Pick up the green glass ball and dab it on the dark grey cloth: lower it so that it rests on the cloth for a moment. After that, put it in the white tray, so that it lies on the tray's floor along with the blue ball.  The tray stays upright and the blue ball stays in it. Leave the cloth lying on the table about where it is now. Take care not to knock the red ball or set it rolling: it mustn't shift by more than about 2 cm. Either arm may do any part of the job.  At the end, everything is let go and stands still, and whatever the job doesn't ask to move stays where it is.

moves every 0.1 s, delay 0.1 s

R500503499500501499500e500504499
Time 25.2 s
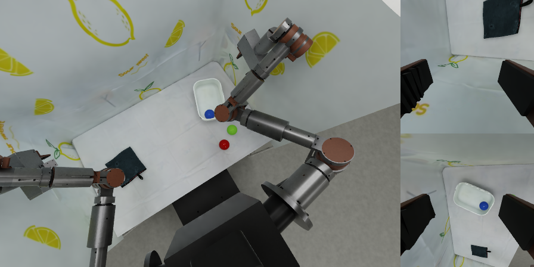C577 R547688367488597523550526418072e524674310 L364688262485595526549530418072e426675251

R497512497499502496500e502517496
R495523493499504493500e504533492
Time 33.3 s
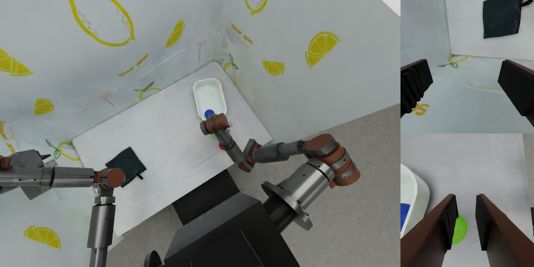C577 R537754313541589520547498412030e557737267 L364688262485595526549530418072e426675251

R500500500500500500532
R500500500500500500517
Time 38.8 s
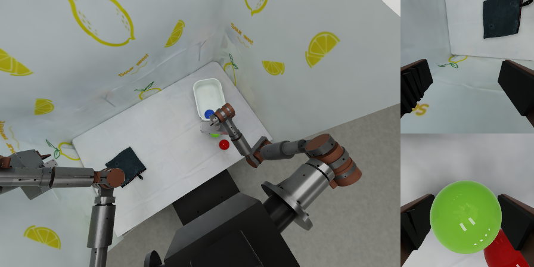C577 R523773314509599506599492492061e569744273 L364688262485595526549530418072e426675251

R500500500500500500491
R500500500500500500495
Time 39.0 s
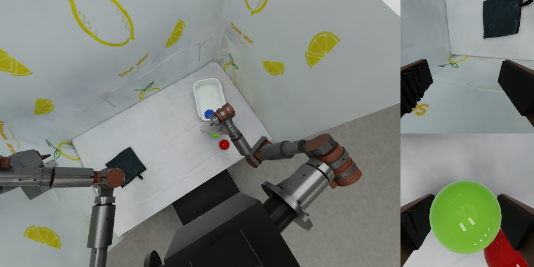C577 R523773314509599506599492492061e569744273 L364688262485595526549530418072e426675251

R500500500500500500495
R494487501500500500495
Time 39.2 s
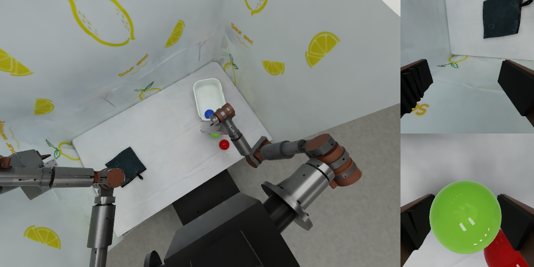C577 R523773314509599506599492492061e569744273 L364688262485595526549530418072e426675251

R488474503500500500505
R485470505
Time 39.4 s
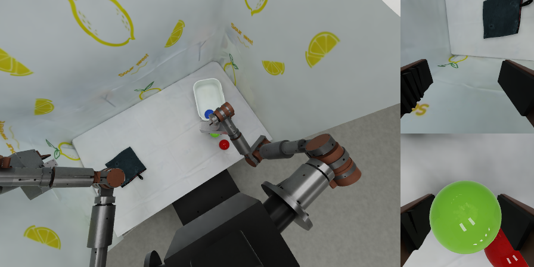C577 R523772314509599505599491492061e567743274 L364688262485595526549530418072e426675251

R485470505
R491483503e491493514
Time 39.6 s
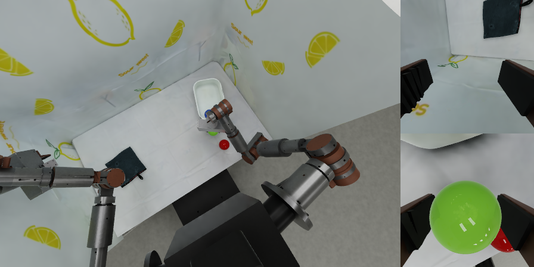C577 R520765315509599505599491491061e563740277 L364688262485595526549530418072e426675251

R497496502e501499508
R501500501
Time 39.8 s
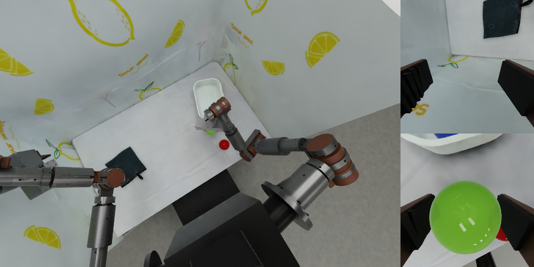C577 R517761315508600506599492492061e559738280 L364688262485595526549530418072e426675251

hold
hold
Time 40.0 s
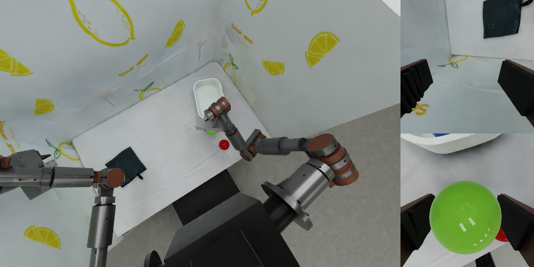C577 R517761315509599505599492492061e560738280 L364688262485595526549530418072e426675251

R498500500e500500500
R491501501501500502500e498499501
R480503502501501504500e497498501
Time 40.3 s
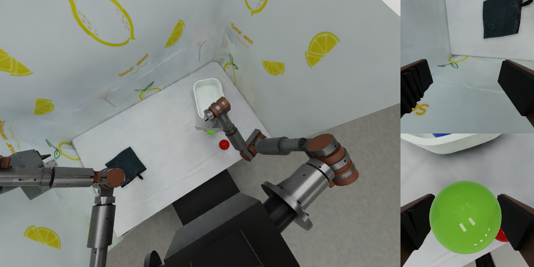C577 R516761315508599506599492492061e560738280 L364688262485595526549530418072e426675251

R471504501501501505500e494496502
R463504500502501507500e493495502
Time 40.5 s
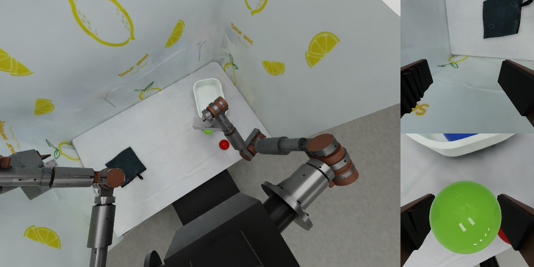C577 R513762316506600507599494491061e559738281 L364688262485595526549530418072e426675251

R455504498502502509500e492494503
R448505494500503511500e491493504
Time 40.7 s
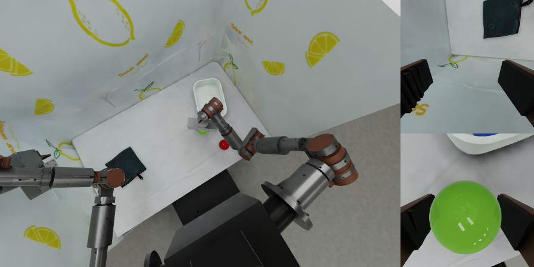C577 R505763316501600508599500490061e558737281 L364688262485595526549530418072e426675251

R442505490499504512500e489492504
R438504484497505513500e488490503
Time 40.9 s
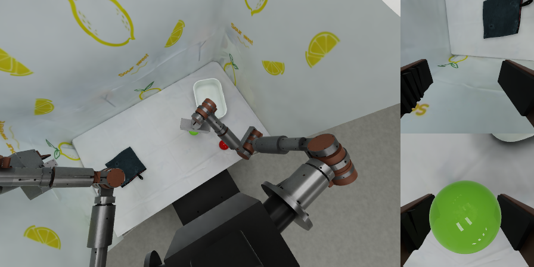C577 R493764315492599509599509487061e556736282 L364688262485595526549530418072e426675251

R436503478495506513500e487490504
R435502473493508514500e487489504
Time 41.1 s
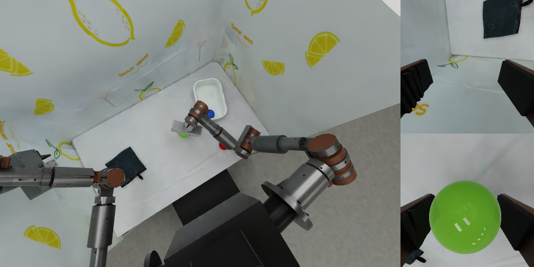C577 R476765310480598506596521481061e553733282 L364688262485595526549530418072e426675251

R435501468491509514500e487489504
R438501464488510513500e486487504
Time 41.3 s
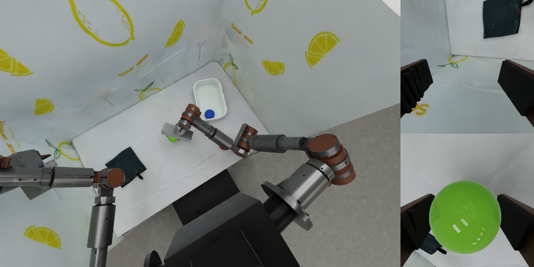C577 R461766304469595502591530473061e550731283 L364688262485595526549530418072e426675251

R442500462486512512500e487487504
R447499461485513510500e487487504
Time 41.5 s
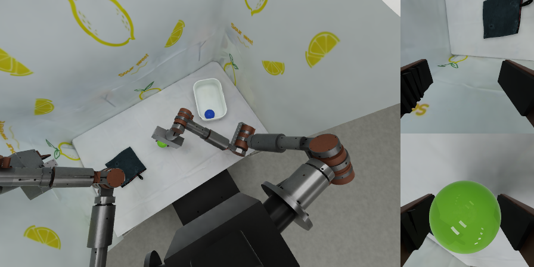C577 R447766296459591496585536461061e547728284 L364688262485595526549530418072e426675251

R451498463484514509500e487487503
R455498466482515508500e488487503
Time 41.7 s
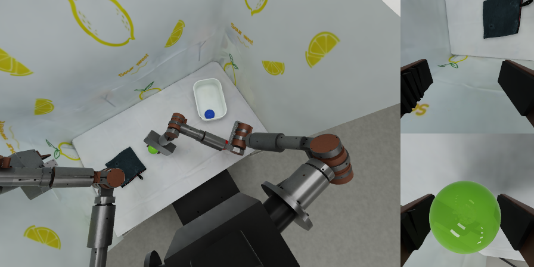C577 R435766287451587490577537447061e544725285 L364688262485595526549530418072e426675251

R461499469482515507500e489488503
R466500474483516505500e490488503
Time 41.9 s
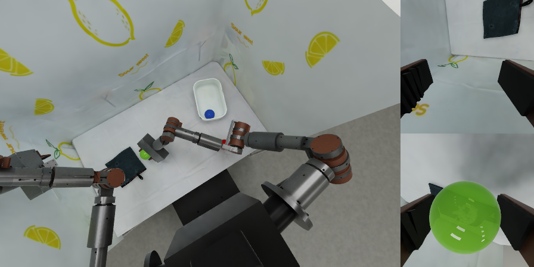C577 R426766280444582484567533434061e542722285 L364688262485595526549530418072e426675251

R470500479483516504500e490488502
R474500484484515503500e491489502
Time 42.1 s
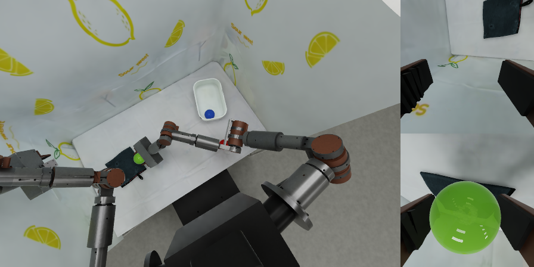C577 R418766274439577481556525421061e540720286 L364688262485595526549530418072e426675251

R478501489485514502500e492490502
R482501493487513502500e493491502
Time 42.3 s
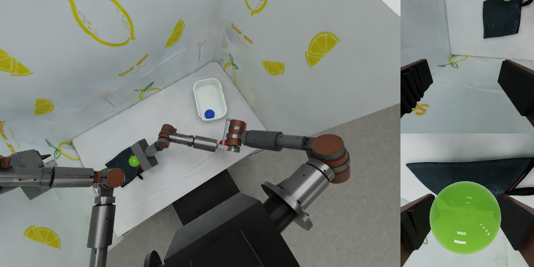C577 R413766271435573479546516413061e538718286 L364688262485595526549530418072e426675251

R486502497489512501500e495493501
R489501499492509501500e495494501
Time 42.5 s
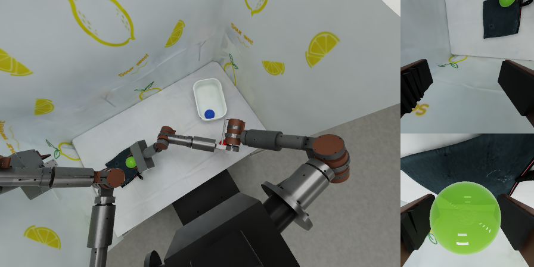C577 R409767270432570479537508407061e537716286 L364688262485595526549530418072e426675251

R492500499494506501500e497496501
R496501500497504500500e498497500
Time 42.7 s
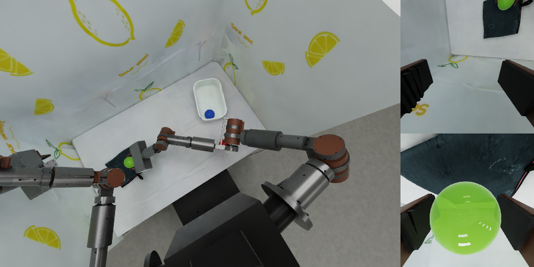C577 R407767270430568479531503405061e536715286 L364688262485595526549530418072e426675251

Re499499500
hold
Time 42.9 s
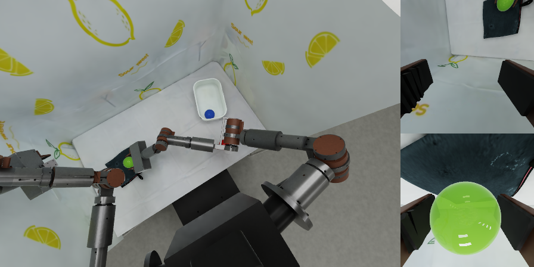C577 R406767270429568480529502404061e535714286 L364688262485595526549530418072e426675251

hold
hold
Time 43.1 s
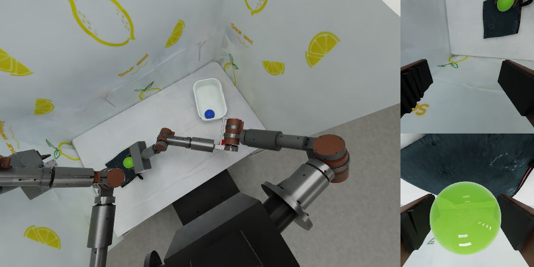C577 R406767270429568480529502404061e535714286 L364688262485595526549530418072e426675251

hold
R500506500e500501498
R500518500500501501500e501503495
R500520499e501504494
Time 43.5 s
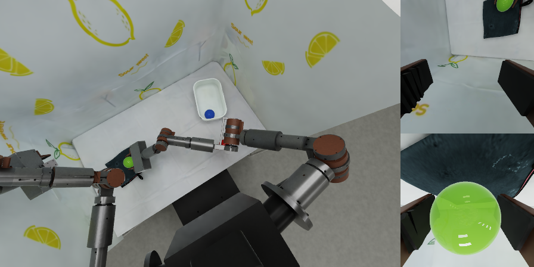C577 R406769270429567481528502404061e535714286 L364688262485595526549530418072e426675251

R501512499e500502496
R500503499
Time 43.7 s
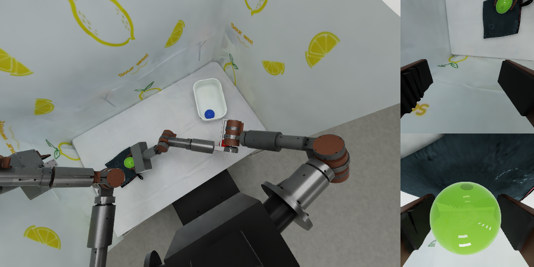C577 R405772270428567481527502404061e535715285 L364688262485595526549530418072e426675251

hold
hold
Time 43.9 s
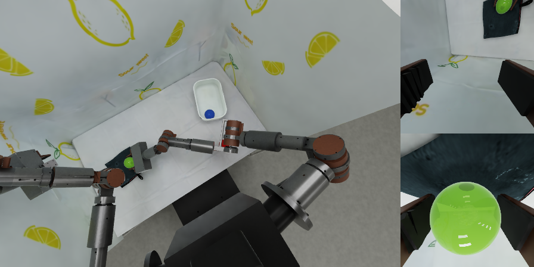C577 R405772270428566481527502404061e535715284 L364688262485595526549530418072e426675251

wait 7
R505482501
R510465502
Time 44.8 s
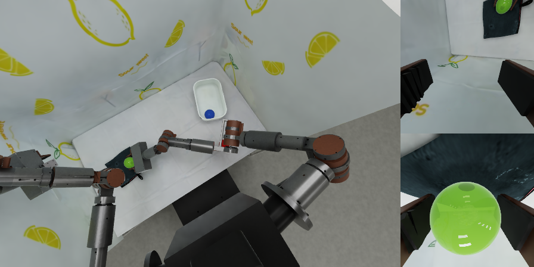C577 R406771269428567480528501404061e536715285 L364688262485595526549530418072e426675251

R510461504
R510461505
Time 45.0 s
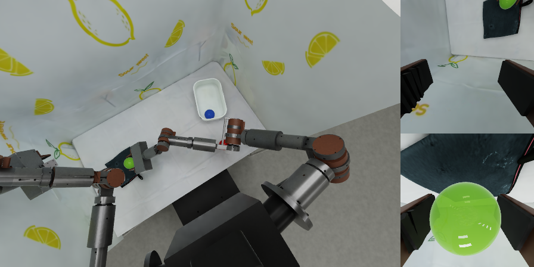C577 R408765269429567480528501404061e538717287 L364688262485595526549530418072e426675251

R509459504
R509460504
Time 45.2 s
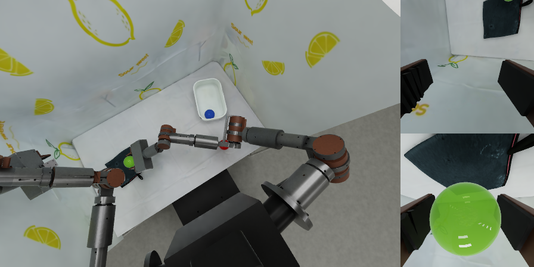C577 R411755270429568480528501404061e540718291 L364688262485595526549530418072e426675251

R505477503
R500494502
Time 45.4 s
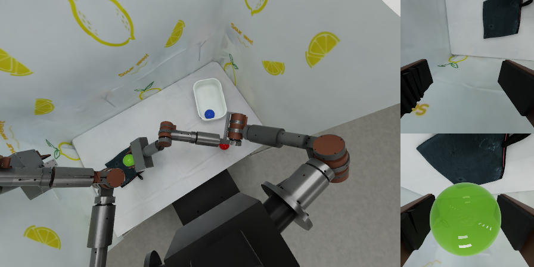C577 R413748271429567481528502404061e540717293 L364688262485595526549530418072e426675251

hold
hold
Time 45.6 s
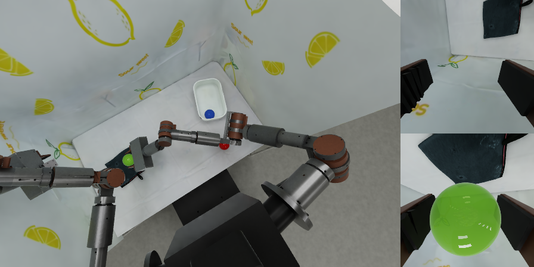C577 R413747272429567481528502404061e540717294 L364688262485595526549530418072e426675251

hold
hold
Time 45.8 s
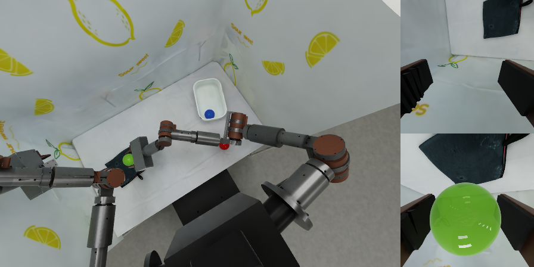C577 R413748272429567481528502404061e540717294 L364688262485595526549530418072e426675251

R500499504e501501500
R502498517503502499500e501501500
R506496535506504497500e500500501
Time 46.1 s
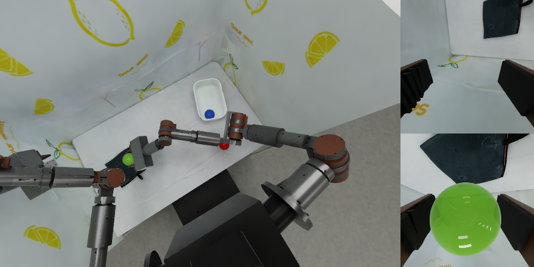C577 R413747272429567481528502404061e540717294 L364688262485595526549530418072e426675251

R510495553508505496500e500500502
R516495568509506494500e499499503
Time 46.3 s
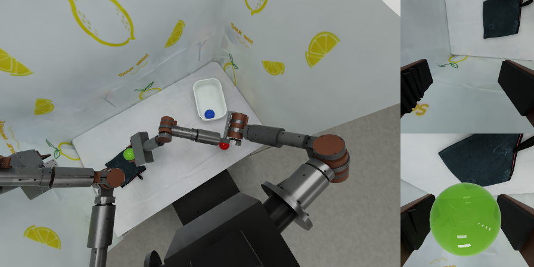C577 R414746278430570485525505403061e540717294 L364688262485595526549530418072e426675251

R526497581509509491500e499498504
R538499590509512488500e499498504
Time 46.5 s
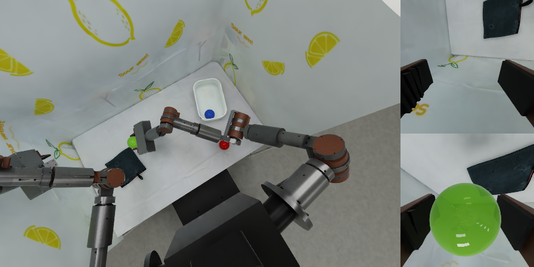C577 R419745298434575496520513403061e540717294 L364688262485595526549530418072e426675251

R552503594508513485500e499498505
R566505593505515483500e500499507
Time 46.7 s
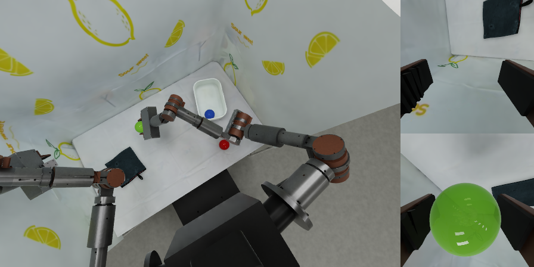C577 R429745319443582508512518402061e540717295 L364688262485595526549530418072e426675251

R579509587501517482500e501499508
R589511576498518481500e502500508
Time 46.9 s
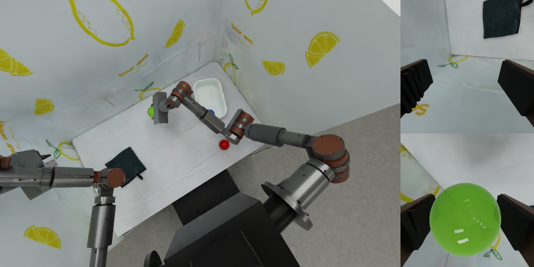C577 R440747334453587515506520402061e540716297 L364688262485595526549530418072e426675251

R595513560494518481500e502500508
R595512543491517483500e502500507
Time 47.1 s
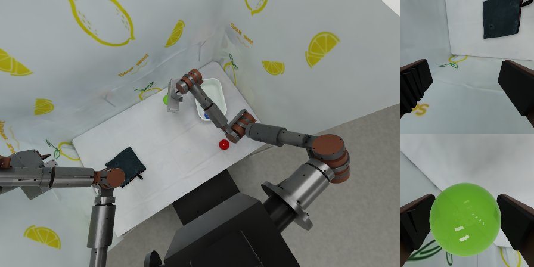C577 R465750355473594519493518402061e540716299 L364688262485595526549530418072e426675251

R589511528490516485500e503501507
R578509515489515487500e503501507
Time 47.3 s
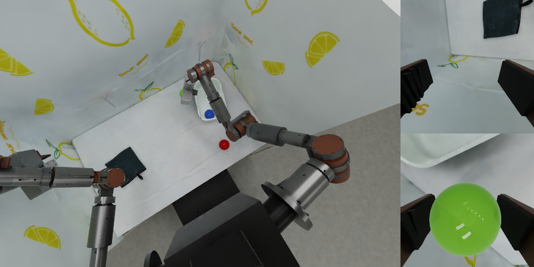C577 R486752363488598515482512402061e540716301 L364688262485595526549530418072e426675251

R563507506490512490500e502500506
R545505501492509494500e502501503
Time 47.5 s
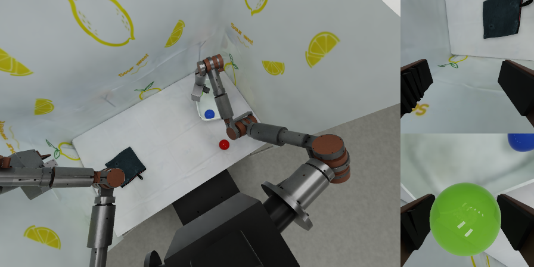C577 R499754365496600509475507404061e541716302 L364688262485595526549530418072e426675251

R525503499495506497500e501501502
R508501499e501500501
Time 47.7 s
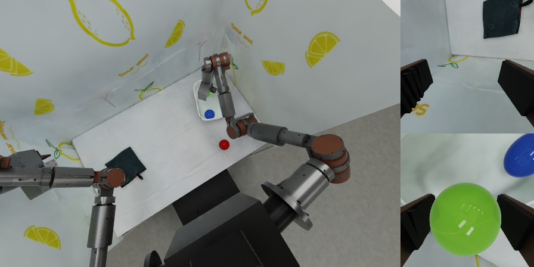C577 R510755365502600502467502406061e541716303 L364688262485595526549530418072e426675251

hold
hold
